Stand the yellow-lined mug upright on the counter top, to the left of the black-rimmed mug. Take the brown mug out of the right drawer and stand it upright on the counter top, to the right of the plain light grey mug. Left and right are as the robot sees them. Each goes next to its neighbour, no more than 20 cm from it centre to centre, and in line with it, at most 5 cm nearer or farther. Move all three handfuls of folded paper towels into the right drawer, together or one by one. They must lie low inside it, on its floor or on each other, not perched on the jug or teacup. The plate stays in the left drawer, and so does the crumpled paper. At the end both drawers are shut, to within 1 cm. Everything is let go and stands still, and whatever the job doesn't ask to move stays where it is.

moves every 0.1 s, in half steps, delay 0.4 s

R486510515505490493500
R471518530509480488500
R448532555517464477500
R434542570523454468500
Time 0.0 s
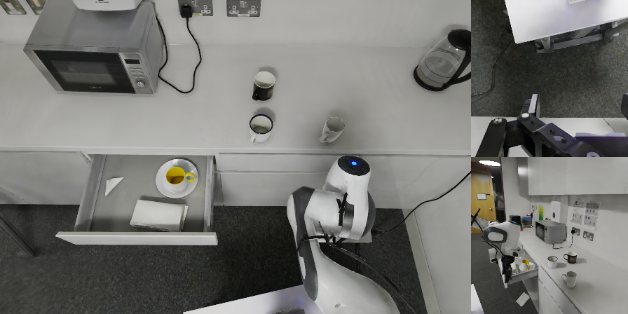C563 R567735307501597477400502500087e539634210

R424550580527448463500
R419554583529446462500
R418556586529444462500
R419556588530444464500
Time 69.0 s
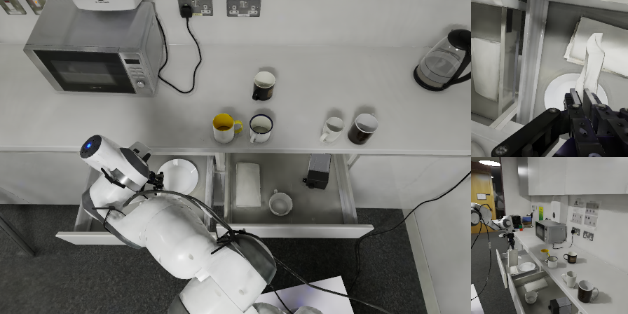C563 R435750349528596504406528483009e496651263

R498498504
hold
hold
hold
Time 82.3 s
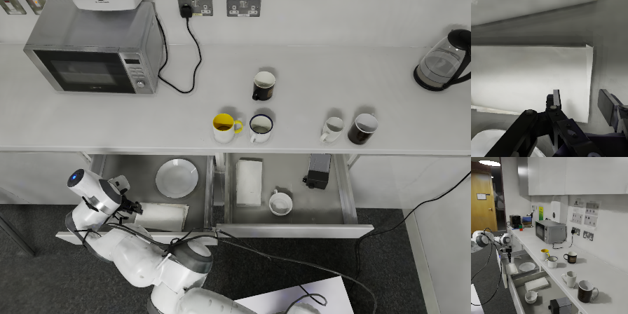C563 R399807344530595495406530513046e466709270

R501542502501496502500
R501550502
R500552504
R500546507
R498540508
R494530510
R494522510
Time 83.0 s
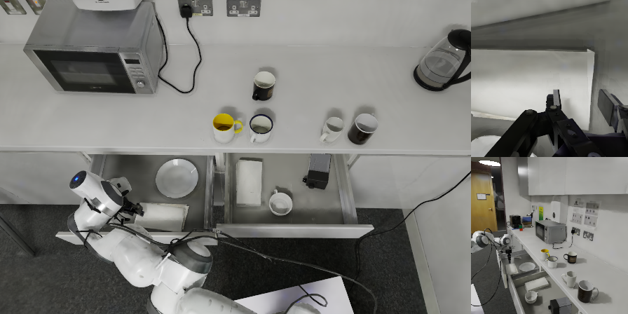C563 R400811343530595494405530513046e466710270

R493516511504498502460
R492514514504498502460
R493514511503498501460
R493514511503498501466
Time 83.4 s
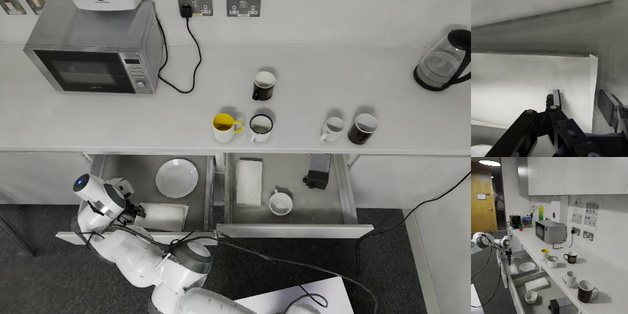C563 R401815342530595494406531512046e465712270

R494514510503498501475
R502520508502498499485
R505508501502500499491
R506494494502500499491
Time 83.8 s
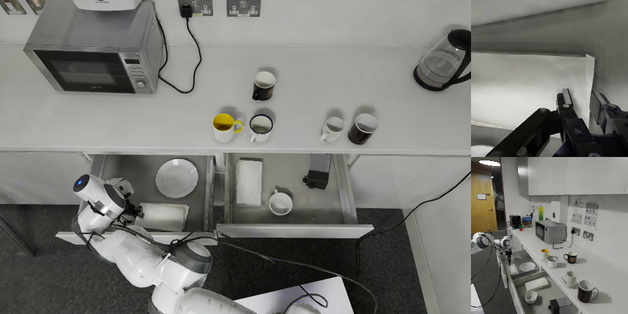C563 R399814343529596495405529512016e466712270

R507468492502500499491
R510444490
R518406487
R528372484
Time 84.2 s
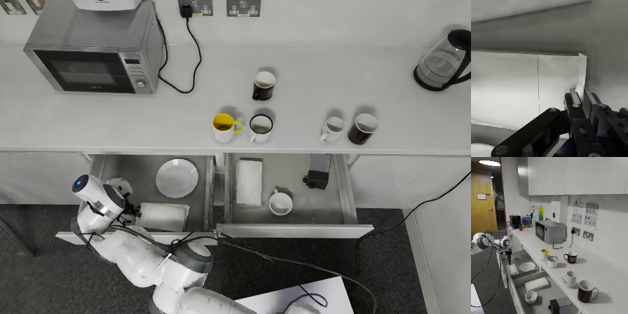C563 R399815343529596496405529512009e466713270

R544336484
R556316482
R577310481495496499491
R593314477492492498491
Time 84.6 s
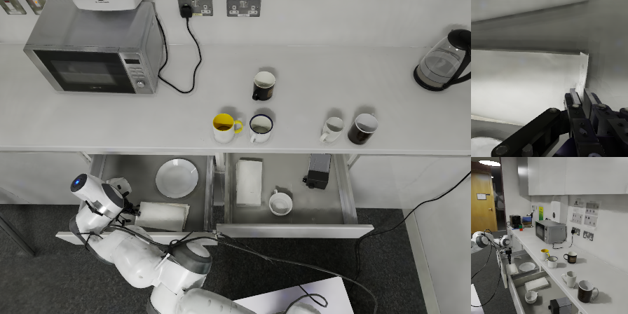C563 R399808344529596498405529512009e465706269

R616328477491484496491
R630340478491476496491
R641354481490468499491
R645364484491464501491
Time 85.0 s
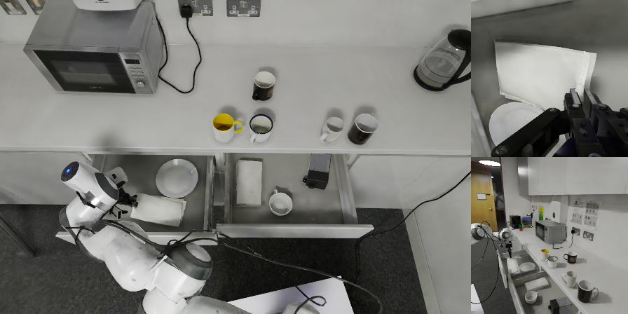C563 R404783347528596501404528510009e468688265

R629386484492466502491
R611408480493470504491
R575444471493480504491
R546472467495488503491
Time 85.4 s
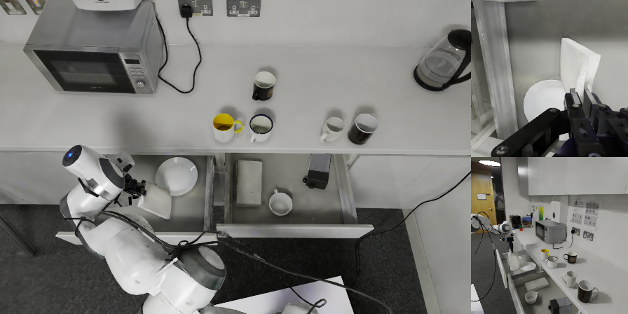C563 R421761351530595504405531496009e476669260

R525490467497494502491
R516496472
R512496477
R514492480
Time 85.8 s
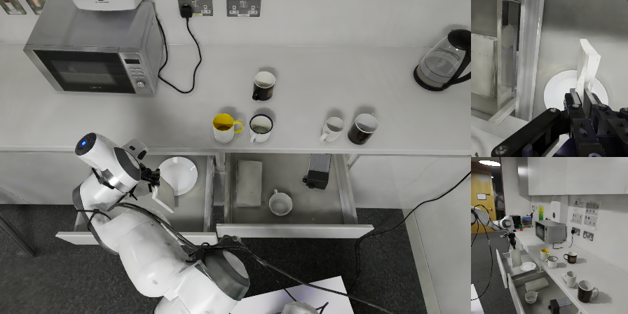C563 R433750352529595505406530485009e484657257

R514490485
R514490488
R509494492
R505500497
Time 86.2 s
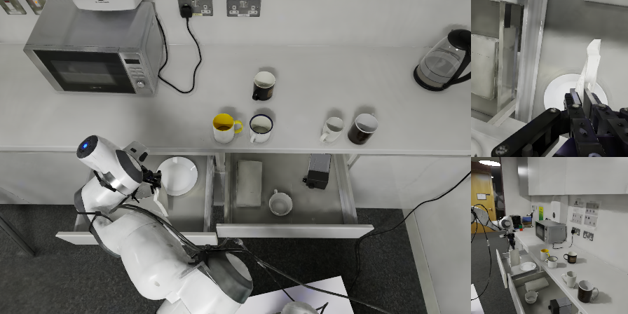C563 R433751350529595505406530483009e485655256

hold
R497504502
R497504502
R496502505
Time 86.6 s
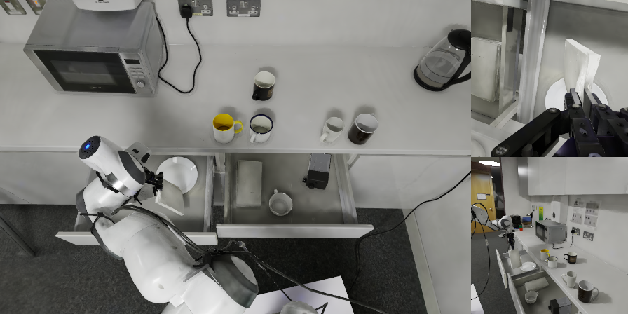C563 R435749349528596504406529483009e487653254

R499502505
R499502505
R499502505
R499502505
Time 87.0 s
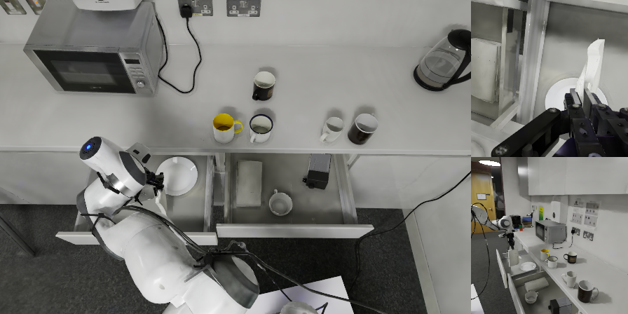C563 R435749348528596504406529483009e487653254

R499502505
R499502505
R499500505
R498500504
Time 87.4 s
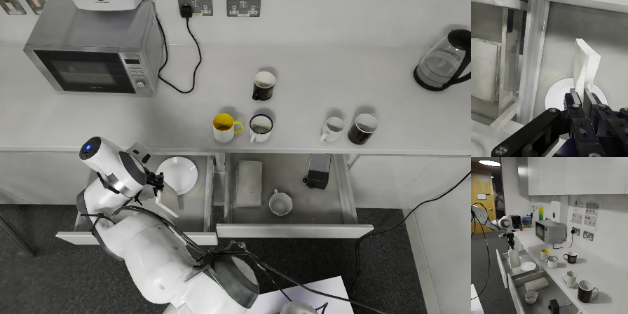C563 R435750348528596504406529483009e487653254

R498498504
R498498504
hold
hold
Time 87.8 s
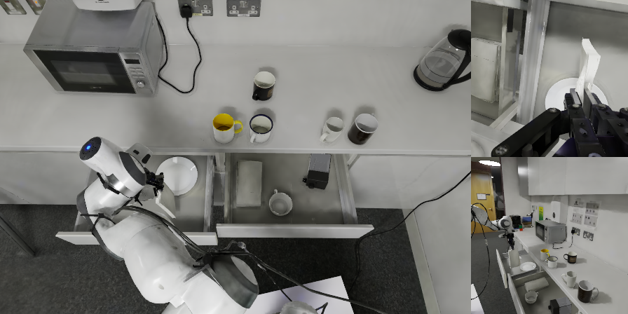C563 R435750349529596505406529483009e487653254

hold
hold
R500500496
R500500496
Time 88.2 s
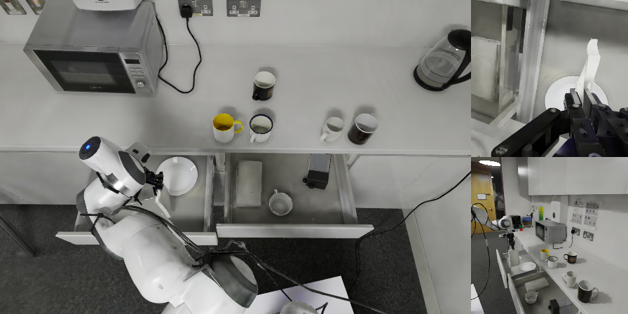C563 R434750349529596505406529483009e487653254

R500500496
R524496505498486501491
R546490515498474501491
R582484531497454502491
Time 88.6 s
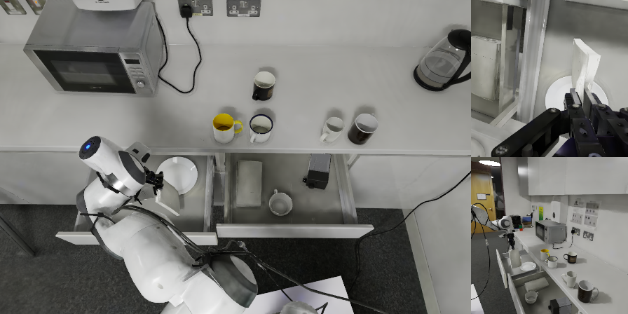C563 R434750349529596505406529483009e487653255

R610478539496442505491
R629472539495432507491
R637470534495426507491
R639472529494422510491
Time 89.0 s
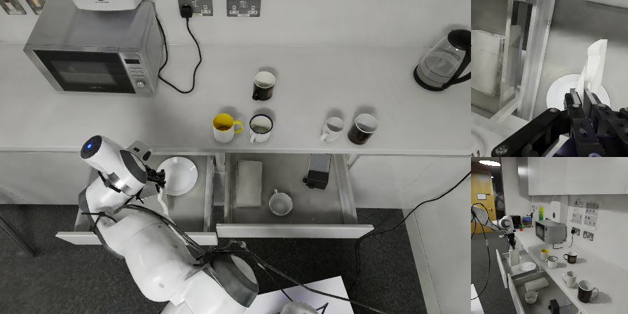C563 R438749353530595508409531474009e489652255

R637474525494420510491
R637482525496422509491
R638488527496424509491
R634496529498428508491
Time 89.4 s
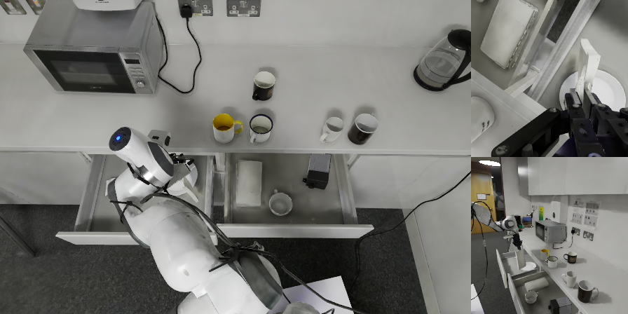C563 R458745364526595516423530444009e500646256

R631502531497430506491
R626508534498436508491
R619514535498440508491
R617516539499442510491
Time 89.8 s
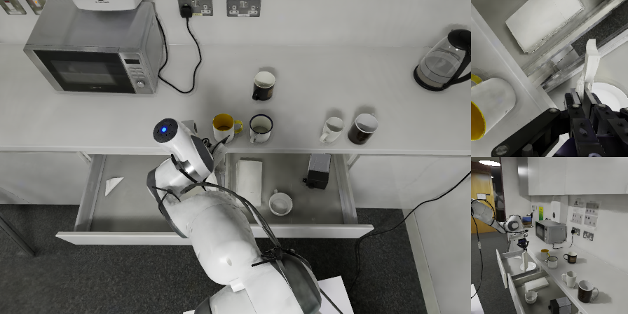C563 R480742373518596521448527419009e512640255

R616518542501442509491
R603544519501448509491
R590572497501454506491
R551604457503468505491
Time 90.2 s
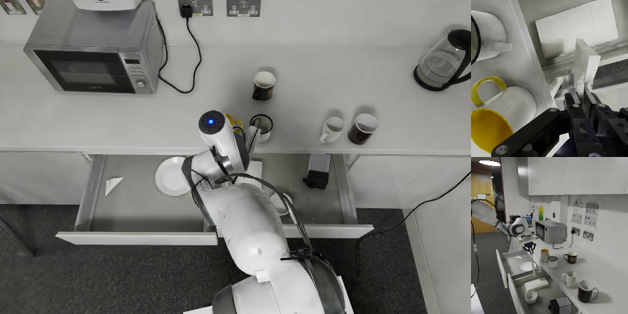C563 R501743380510597523475525406009e519639257

R518622427502482503491
R495630406502490503491
R487628397503494505491
R490630402505496504491
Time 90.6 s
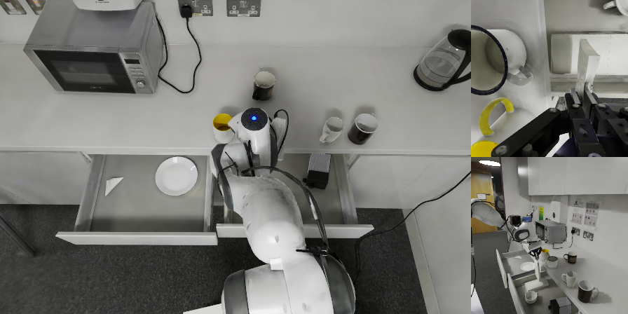C563 R519750383503597523496523403009e522639260

R498630409505498504491
R504636422
R507640432
R511630447
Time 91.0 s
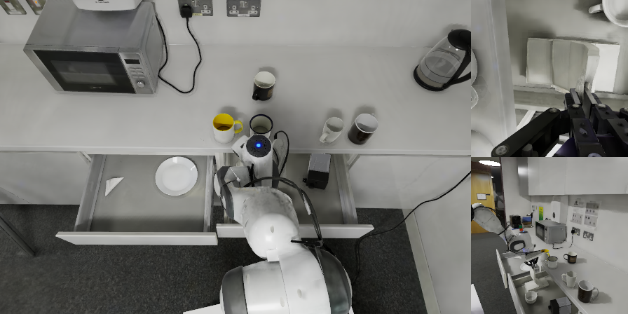C563 R518770370502597522500522402009e521641263

R513616458
R513594470
R513578479
R512546489
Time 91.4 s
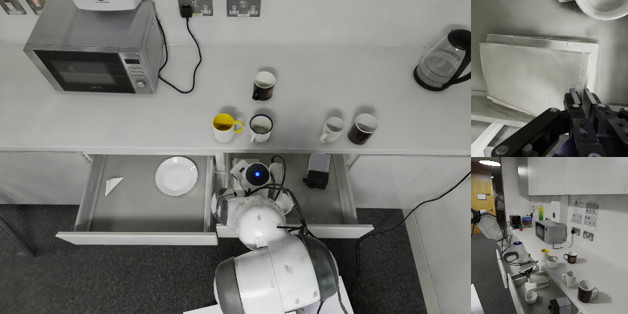C563 R516791359500597522500522403009e519645270

R511522496
R509504499504500500537
R508494502504500500537
R507494500504500500536
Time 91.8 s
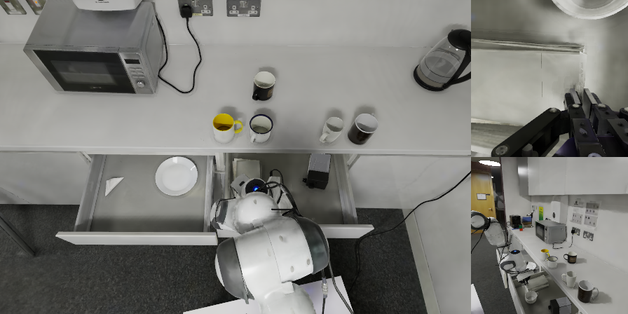C563 R517805355500598522500522402009e519651279

R509494499504500500527
R507496496503500498518
R506496494502500499509
R505498493
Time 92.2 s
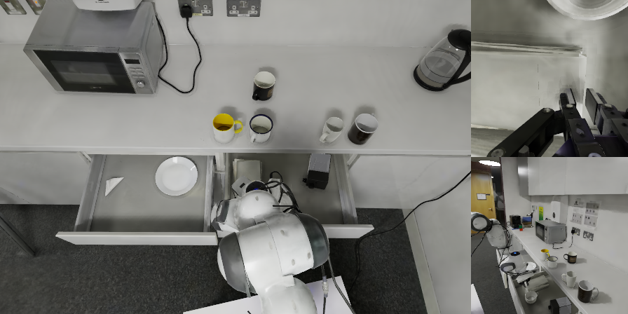C563 R517806355500597523500523403028e519653281

R502498492
R500498493
R500498496
R499496498
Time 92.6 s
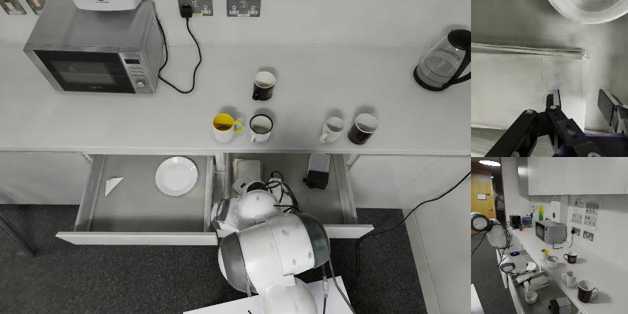C563 R518806356500597524500524403046e520653281

R499496498
R498496501
R498496501
R500496500
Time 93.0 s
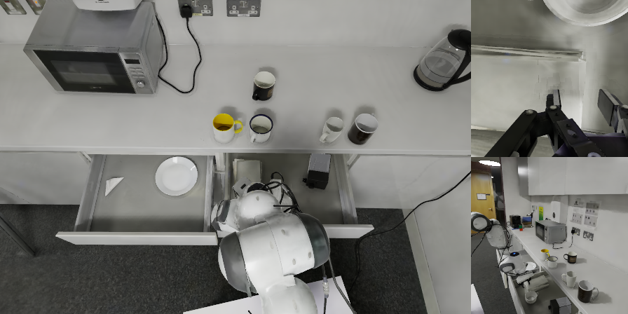C563 R518806355500597524500524403046e520653281

hold
hold
hold
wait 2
R496472498497508499517
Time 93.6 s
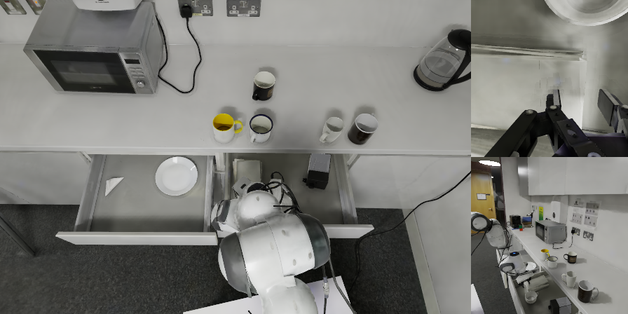C563 R518805355500597524500524403046e520653280

R494442497496518500517
R488406495493530500514
R477380492489536502505
R469376478488542502500
R468384465487548501500
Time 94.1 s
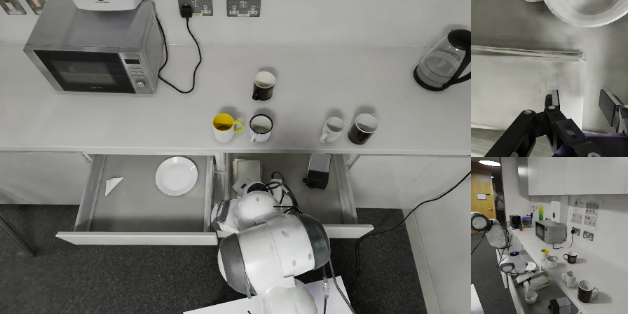C563 R519803356502597524497524403057e518651277

R469408446484554500500
R469426435484558500500
R463448424483564498500
R460460419483566498500
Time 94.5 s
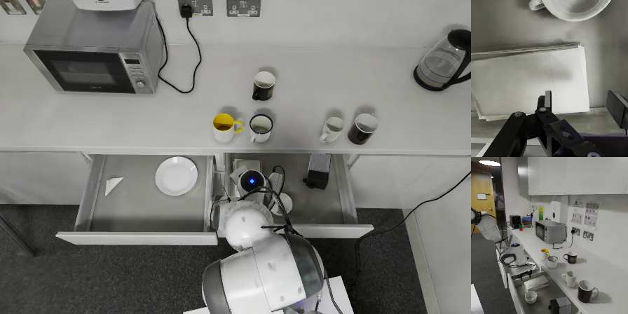C563 R515786355505598519479519404062e514643264

R455472410483570498500
R453478407485572497500
R454482404484574496500
R453482402484574496500
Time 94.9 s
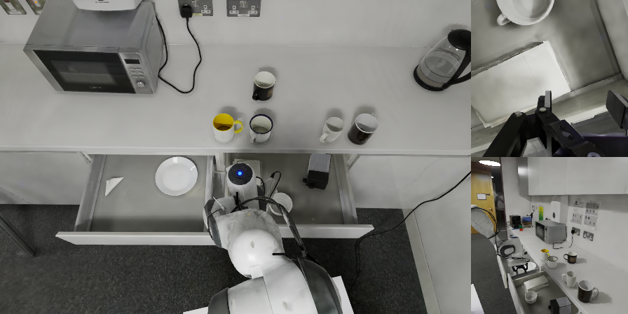C563 R509778345509599507451511414062e518638253

R452482405484574496500
R452482405484574496500
R451484406484574496500
R448488405484574496500
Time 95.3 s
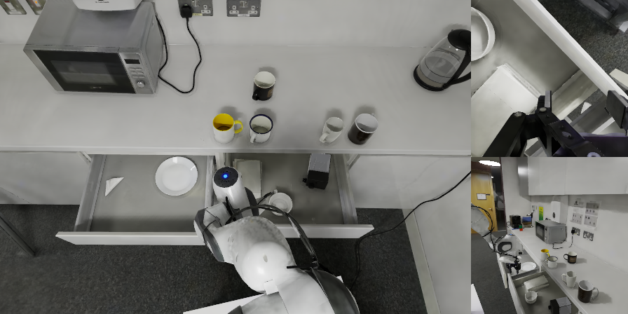C563 R500777329509599494423503436062e524635248

R448498413485570497500
R446510418485566497500
R453540442486552496500
R460566463491540496500
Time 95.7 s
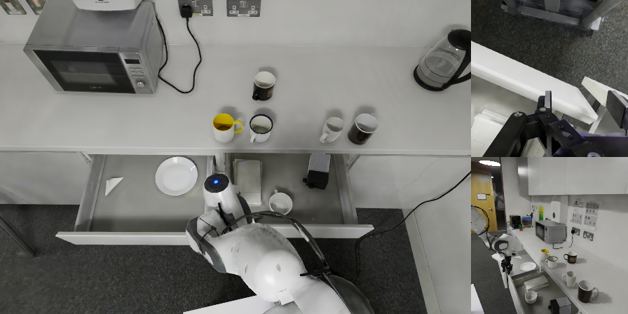C563 R493776314506598482406500467062e529634246

R473584493496524493500
R485598513503512489500
R496578525505504488500
R502552531506500487500
